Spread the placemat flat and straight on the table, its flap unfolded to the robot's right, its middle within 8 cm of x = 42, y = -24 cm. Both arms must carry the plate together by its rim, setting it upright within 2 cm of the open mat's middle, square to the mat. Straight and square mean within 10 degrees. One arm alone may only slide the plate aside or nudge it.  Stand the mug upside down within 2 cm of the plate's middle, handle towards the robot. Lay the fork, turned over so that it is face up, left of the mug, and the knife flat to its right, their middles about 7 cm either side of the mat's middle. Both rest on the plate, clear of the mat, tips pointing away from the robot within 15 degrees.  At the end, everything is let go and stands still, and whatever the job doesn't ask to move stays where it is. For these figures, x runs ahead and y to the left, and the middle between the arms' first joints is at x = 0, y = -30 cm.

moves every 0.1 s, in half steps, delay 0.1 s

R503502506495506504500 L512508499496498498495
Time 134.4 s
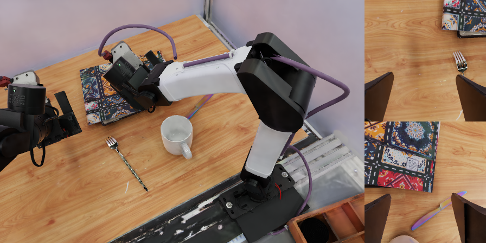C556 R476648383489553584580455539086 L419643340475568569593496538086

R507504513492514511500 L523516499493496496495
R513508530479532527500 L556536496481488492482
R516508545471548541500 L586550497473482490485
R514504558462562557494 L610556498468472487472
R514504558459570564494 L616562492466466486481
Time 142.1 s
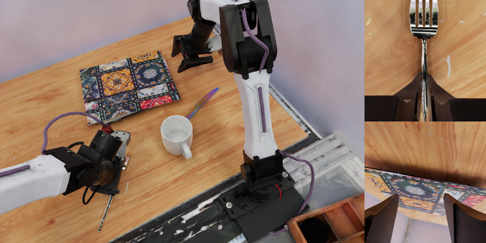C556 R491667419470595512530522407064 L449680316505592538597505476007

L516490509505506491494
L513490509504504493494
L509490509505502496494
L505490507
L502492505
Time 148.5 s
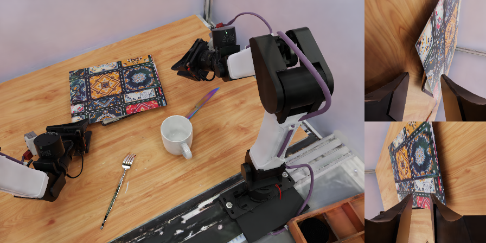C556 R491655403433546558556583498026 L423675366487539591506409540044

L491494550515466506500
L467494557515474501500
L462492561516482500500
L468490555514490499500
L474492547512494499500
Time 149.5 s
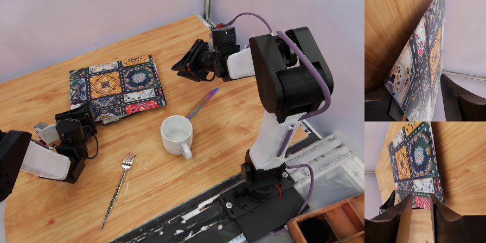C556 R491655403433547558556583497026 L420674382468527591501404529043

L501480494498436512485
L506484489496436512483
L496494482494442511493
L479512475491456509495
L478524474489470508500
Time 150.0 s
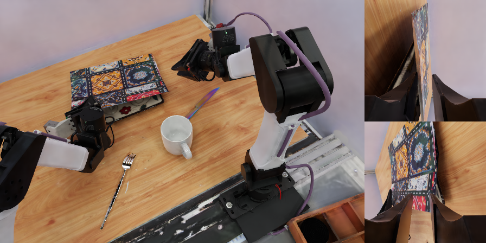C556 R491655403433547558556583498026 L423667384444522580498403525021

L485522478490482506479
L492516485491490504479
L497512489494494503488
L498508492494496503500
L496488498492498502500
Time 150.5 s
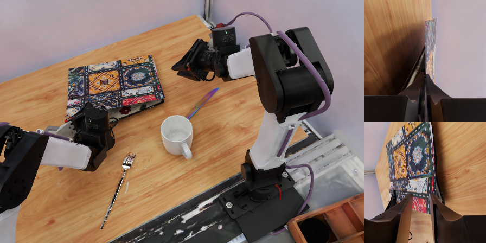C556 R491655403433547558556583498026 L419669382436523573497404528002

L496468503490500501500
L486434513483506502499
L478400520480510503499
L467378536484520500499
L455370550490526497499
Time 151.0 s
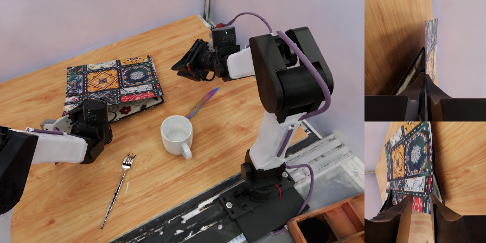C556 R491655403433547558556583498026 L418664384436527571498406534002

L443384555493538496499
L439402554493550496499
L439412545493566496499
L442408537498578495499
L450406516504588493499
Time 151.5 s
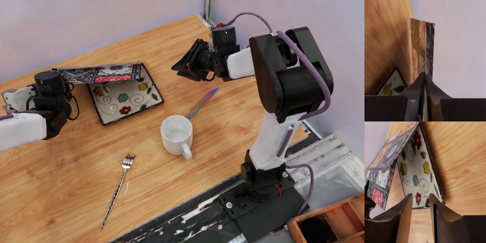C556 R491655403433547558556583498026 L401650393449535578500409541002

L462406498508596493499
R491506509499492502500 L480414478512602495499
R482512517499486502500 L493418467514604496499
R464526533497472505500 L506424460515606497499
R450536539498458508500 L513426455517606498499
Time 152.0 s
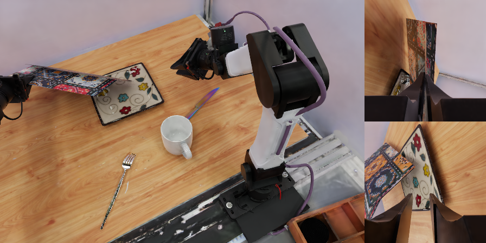C556 R490657406432547556555583497026 L383646390487541590510410543002

R440540543499448511500 L519442451517608498499
R436540538499444511500 L521474448513608498499
R436536534498440512500 L527518446506596497499
R435534528498440512500 L533542443505586496499
R448530517498446512500 L540546447506566494499
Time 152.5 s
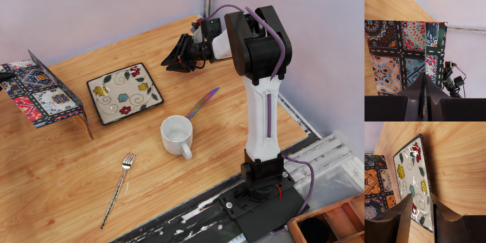C556 R479666420418545536551586508026 L377640385531537588527408529001

R458528498495454509500 L539534457507552495499
R472518476494466506500 L535522464504536493499
R480506469495476504500 L531520469500526491499
R487498466497482505500 L526518473499520493499
R488496471497486505500 L522518476499518493499
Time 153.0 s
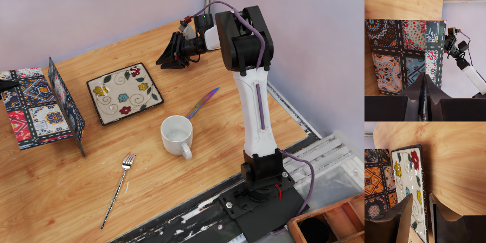C556 R474670425412543521546588515026 L379643382547534581532408521002

R488496475500486504500 L520518476499516493499
R489496478500488504500 L519518478499516493499
R490498481500490504500 L518518480499514493499
R491498486501494503500 L513518484497510494499
R498500492 L508516489496506495499
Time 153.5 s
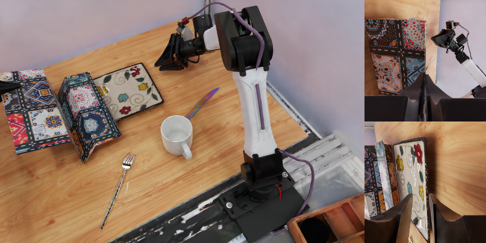C556 R473670422410541517543588517026 L381643380552532579531407518001

L507516492
L503516495
L501514498
L500514500
L498514499
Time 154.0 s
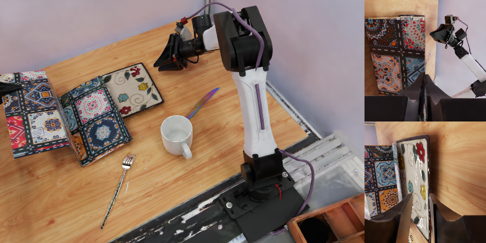C556 R472670421410540516543589518026 L382644379555531577531406516002

L498514499
L498512499
L498512499
L498512499
R501498503 L498512499
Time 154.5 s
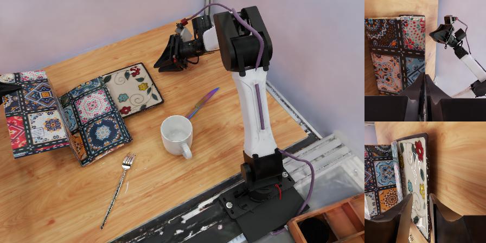C556 R473670421410541515543589517026 L382644379555531577531406516001

R500496504 L498512499
R500496504 L498512499
R501496503 L498512499
R501496503 L498512499
R501496503 L500512500
R501498503 L498512499
R496512503 L498512499
R495528502 L497512501
R480544496 L497512501
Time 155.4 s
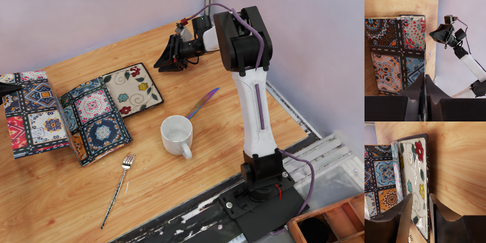C556 R472670421410540516543589519026 L382644379555531577530406516001

R468560487 L497512501
R454560480494500499500 L497512501
R446552473492500498500 L497512501
R451534478 L499512502
R457522483 L497512501
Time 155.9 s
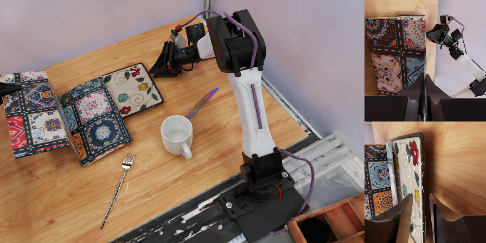C556 R467675418410540515542589519026 L382644379555531577530406516001

R473520492 L497512501
R486520497 L497512501
R492520498496502498492 L499512502
R495520497496500498493 L499512502
R494520494498500499477 L497512501
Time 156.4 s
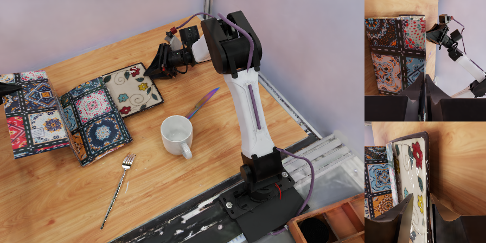C556 R463676417410540516543588519021 L382644379555531577530406517001

R494516494498498499481 L497512501
R496510495497498501489 L499512502
R496504495498498499493 L497512501
R497506494498498499493 L497512501
R497504494498498499493 L497512501
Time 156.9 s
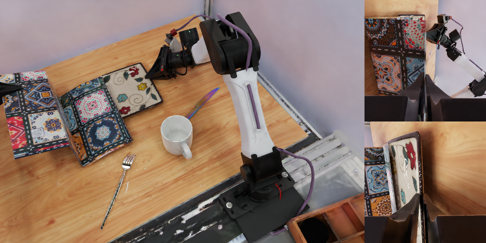C556 R463678417410540517543588518007 L382644378555531577530406517002

R508506502 L497512501
R518504512 L499512502
R536504526498494499493 L497512501
R554504538498494499493 L499512502
R567504545498492499493 L497512501
R581504553 L497512501
R588504557499496497493 L485508494
R588504557 L471504487
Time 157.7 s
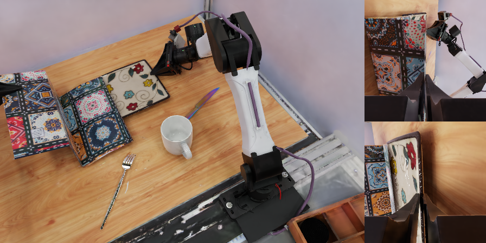C556 R468678423409539512541589519007 L382644378555531577530406517002

R583504552499496497493 L443508471
R582504547499494497493 L422510460
R581504544497494496493 L410524456
R584504543497494496493 L411536454
R578504536497496496493 L422550460
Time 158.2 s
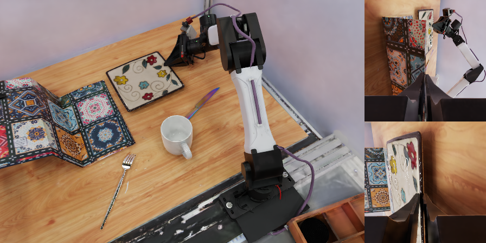C556 R479678434408539510540589521007 L369647371555531578529406517002

R572504527 L431556467
R555504512 L459554483
R539504503 L476536498510502507499
R529504497 L496516516518504510499
R524504497 L507510524519502510499
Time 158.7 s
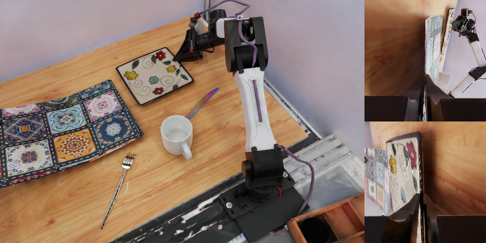C556 R487678438409540508540589522007 L360667363555537575526407527001

R523504499 L512510529519502508499
R523504499 L510510533519500508499
R521504500 L510498537517500507499
R516504500 L511500538514500508499
R512504499 L509496534509498505499
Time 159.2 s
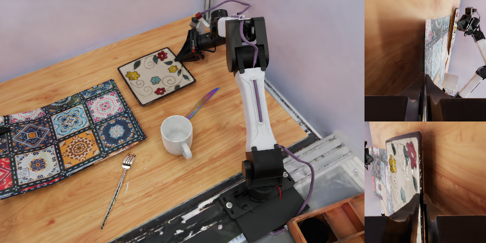C556 R489678438409540508541589522007 L362675363555534577528406521001

R504504500 L506492531504498505499
L505490528
L505488528
L505488528
L505488525
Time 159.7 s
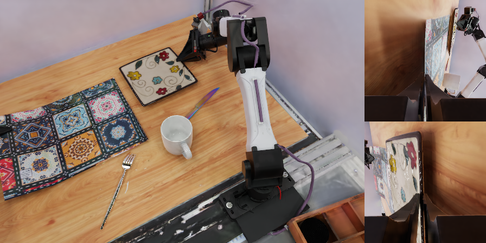C556 R490678438409540508540589522007 L362675364555532577529406518001

L503488524
L497490519
L493490512
L491490509
L489490503
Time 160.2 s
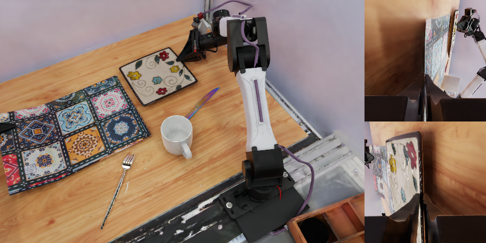C556 R490678438409540508540589522007 L364675367555533577529406520001

L490492501
L490492501
L491492500
L491494500
L494494499
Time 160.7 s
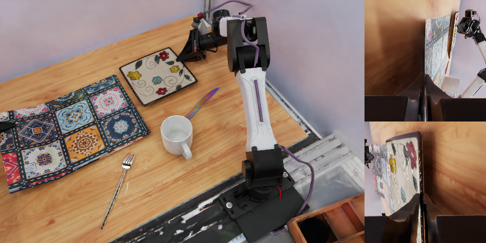C556 R490678438409540508540589522007 L364675367554534577530407520001

L494494499
L498496499
L498496499
L500496500
L500496500
L500496500
L500496500
L500496500
L500496500
L500494500503502499521
L501494498503502499521
L500492500503500499518
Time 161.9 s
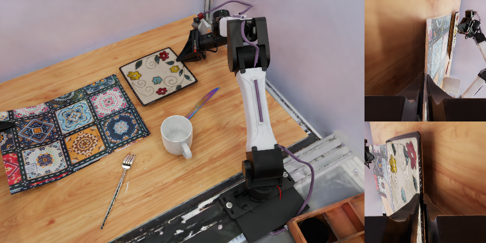C556 R490678438409540508541589521007 L364675368554534577530407520012

L501494498
L492502493
L484512487
L459514471
L436512459
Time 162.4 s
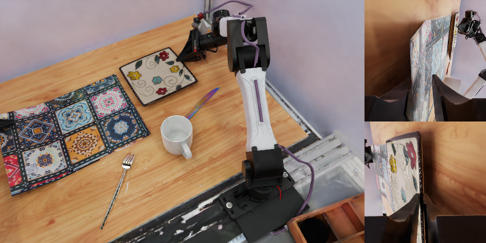C556 R490678438409540508541589521007 L363675368553534578531407519021

L420508445
L421502437499504493500
L462464441500498491500
L502430446499492488500
L532420458498490487500
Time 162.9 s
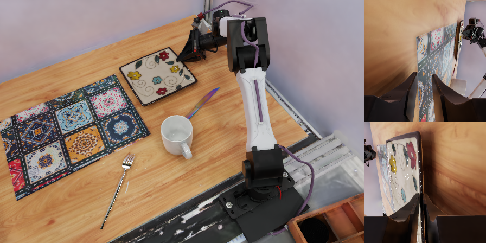C556 R490678438409540508541589521007 L345676360548535580533408521021

L525398479506492494500
L523404508512494504500
L536438517509496505500
L586472531502498501500
L628486549499498502500
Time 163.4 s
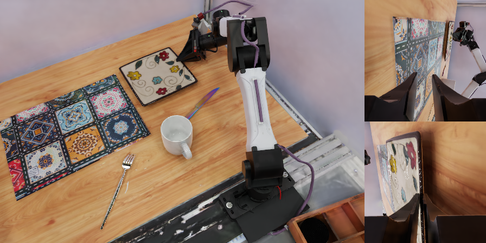C556 R490678438409540508541589521007 L349666356544534583529407523021

L661480564499498506500
L668464575505496512500
L657454580509492516500
L646456579510488515500
L642464577509486514500
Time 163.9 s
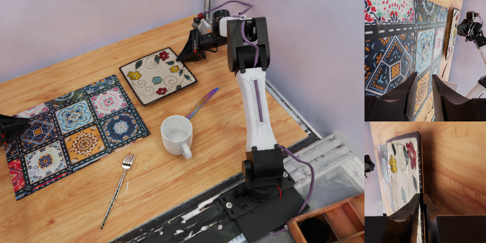C556 R490678438409540508541589521007 L382669366547539579532409526021

L645470576508484511500
L649472574506484510505
L650470572506484510505
L645468572506484510500
L640470573507482508500
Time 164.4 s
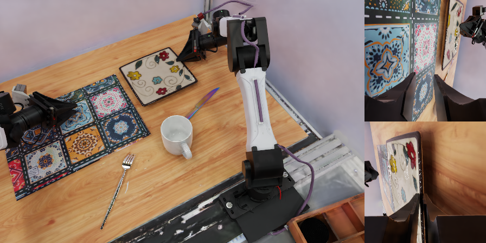C556 R490678438409540508541589521007 L415669379543543579539412527026

L624478578508482507500
L611498576506482506500
L590534565501484503500
L575558554499486502500
L556552544500488500500
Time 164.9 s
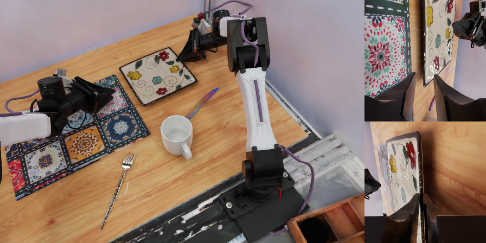C556 R490678438409540508541589521007 L442669391539543581543413525026

L545538538503490499500
L526510528505490498500
L513488523508492498500
L507488513506494497500
L503488511506496497500
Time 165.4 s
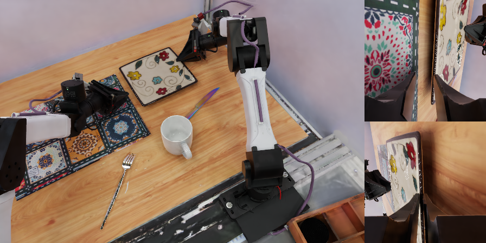C556 R490678438409540508541589521007 L448677395536545581543414529026

L504488509506496497500
L504488509505496498500
L505490507
L507494504
L508496502
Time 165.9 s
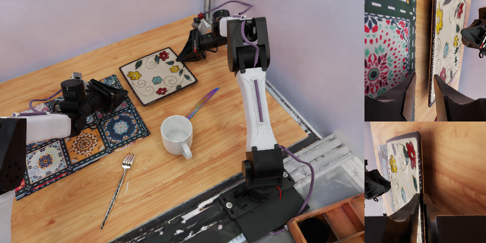C556 R490678438409540508541589521007 L448676396535543583541413528026

L504500500
hold
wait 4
L511506506
L524510515
L538512523
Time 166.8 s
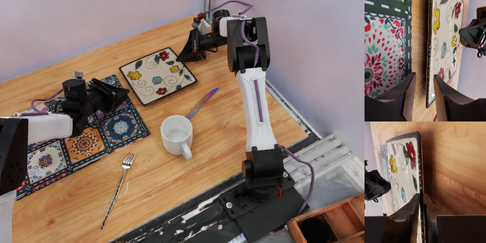C556 R490678438409540508541589521007 L449675397535542584541413527026

L549514522
L548514517
L540514515
L520514509493498501500
L507510504494496499500
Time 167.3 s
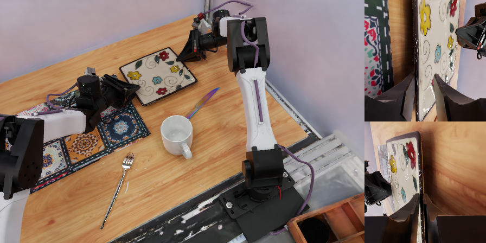C556 R490678438409540508541589521007 L458676402536541584541412525026

L502508496496498500492
L500510496496498500492
L500510496496500500476
L505506496498500499481
L504500497500500500489
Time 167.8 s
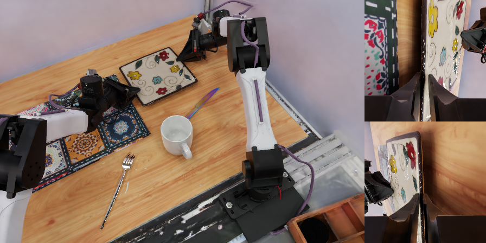C556 R490678438409540508541589521007 L457678403533543584541413528010

L505498498500502500492
L506498497501502498492
L506498497501502498492
R501484498 L505480498
R499468497 L504464497
R491442491 L498440492
R482418483 L489416487
R456414460 L458412464
R429410439 L429410441
R401408426 L406414426505504498492
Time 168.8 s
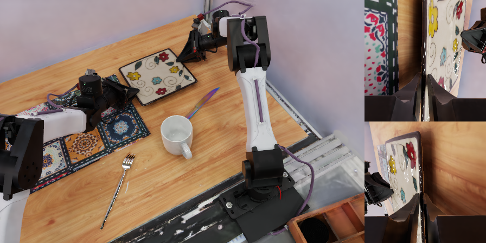C556 R489678435409542508542589517007 L456677399533546583542414531009

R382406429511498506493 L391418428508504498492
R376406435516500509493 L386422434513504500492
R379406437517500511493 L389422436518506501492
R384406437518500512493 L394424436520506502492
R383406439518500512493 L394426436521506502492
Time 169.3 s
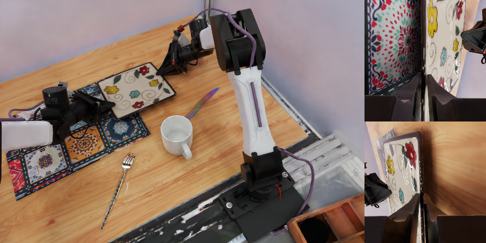C556 R471677418412546506547588513008 L438674383535551579540416536009

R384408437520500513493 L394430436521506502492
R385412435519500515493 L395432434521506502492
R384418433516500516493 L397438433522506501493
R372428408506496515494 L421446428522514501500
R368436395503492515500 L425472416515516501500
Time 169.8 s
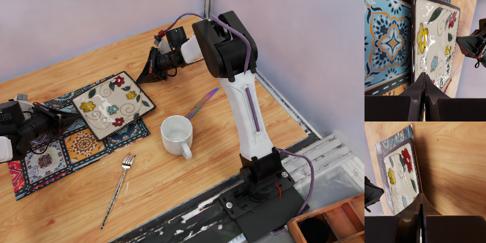C556 R453675409413547514549585518000 L415670371532547583539414534000

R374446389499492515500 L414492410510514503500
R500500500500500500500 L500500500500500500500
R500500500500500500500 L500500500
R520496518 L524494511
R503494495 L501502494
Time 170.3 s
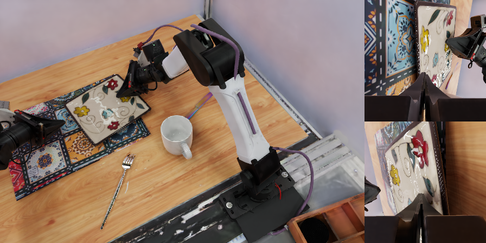C556 R441677398413547512549585518000 L407669366534544583539413530000

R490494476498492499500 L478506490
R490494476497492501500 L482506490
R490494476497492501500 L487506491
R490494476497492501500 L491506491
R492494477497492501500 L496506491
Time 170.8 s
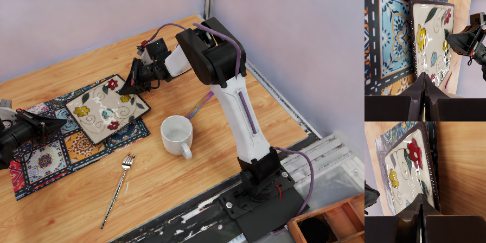C556 R442677400413547513549585518000 L407668366533544584539413530000

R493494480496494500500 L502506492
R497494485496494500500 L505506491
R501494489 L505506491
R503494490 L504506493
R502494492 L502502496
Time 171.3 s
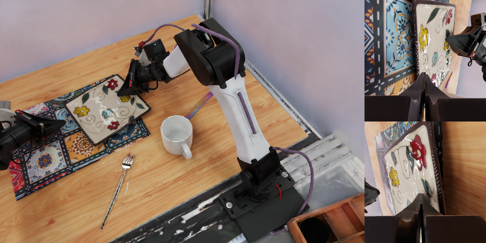C556 R440677398413547512549585520000 L406669365533544583539413530000

R502494492
R501494494
R501494494
R502494496
R501494498
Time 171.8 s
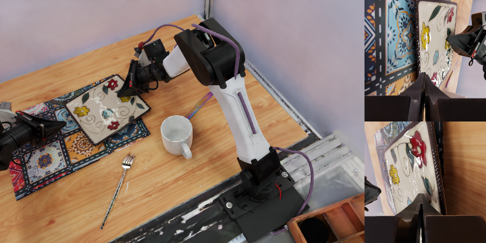C556 R441677397413548510549585519000 L407670365534545583539413531000

R500494500
R501494503
R501494503
R501494503
R501484503
R504474502
R506460506502500501500
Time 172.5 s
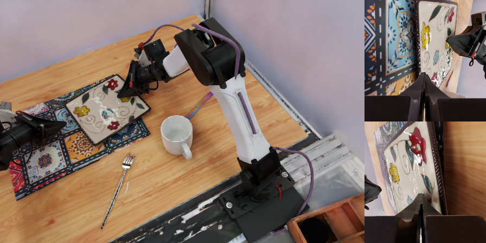C556 R441677396413548508549585518000 L407670365534545583539413531000

R508446511504496505500
R513436527509478514500 L507500492502496501514
R515426544510462524500 L514504483502492501508
R528426565513460527514 L525508470504486502512
R549454577512468525507 L532502467505482503500
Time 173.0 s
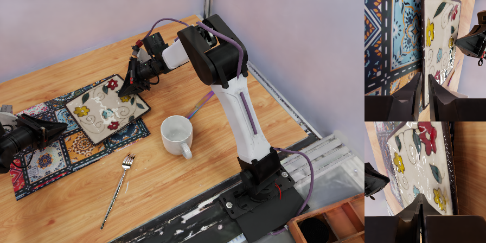C556 R442671396412548498547586520000 L407672362533546582538414533010

R565504556504478514514 L534492475512480504513
R563532539500484509505 L535486485516478504510
R539542524501488510517 L522492501516482504511
R516538518505490512511 L511498513514484503505
R499518515509492512508 L502490522512488502500
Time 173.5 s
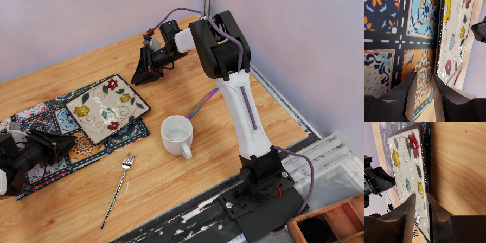C556 R453674406411546490543588523020 L414676354526547584537415536024

R495500518511494513500 L499496518509490500500
R493488521513496514500 L504504509503494499500
R492482523513498514500 L506510506
R492484523511498513500 L507512504
R492484523511498513500 L507512504
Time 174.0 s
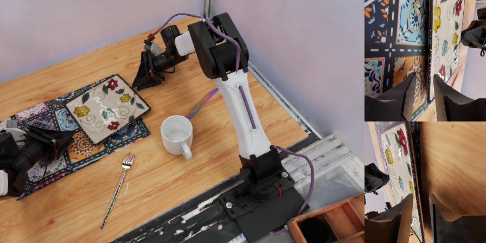C556 R454677405412546488542588523024 L413674356523543587537413533025

R495484522511498513500 L508510502
R496488520510500510500 L504504502
R499494515508500507500
R499498511
R501502507
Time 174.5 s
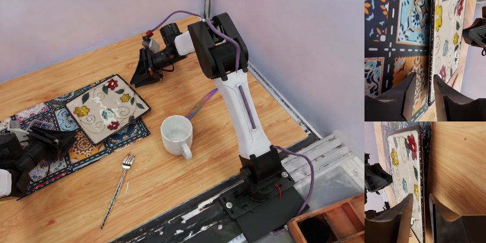C556 R452675407410541489537589528024 L414675357522543587536413534025

R503502504
hold
hold
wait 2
R489510494498504499500 L508504507
R481518490500508500500 L515506515502500501500
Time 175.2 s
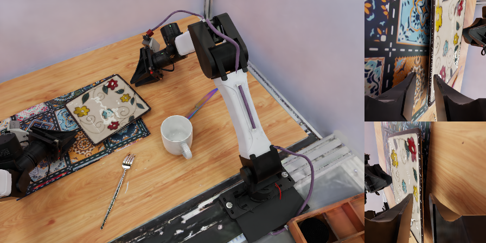C556 R452675408409541489536589528024 L414675357522543587536413534025

R471520482500508500500 L525508525
R466526470497508496500 L533504536
R459518466497506496500 L533500540
R460510469 L531500539
R475506479 L525500534
